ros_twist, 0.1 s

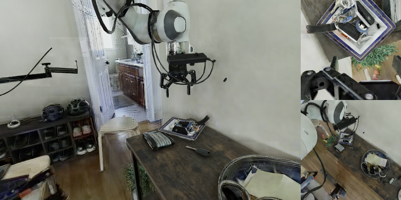R 675 177 156, 0 0 -100, -95 32 0, 88. Camera 299 -362 370, 39 86 -33, 90 -44 -7

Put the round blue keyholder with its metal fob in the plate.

finished: true
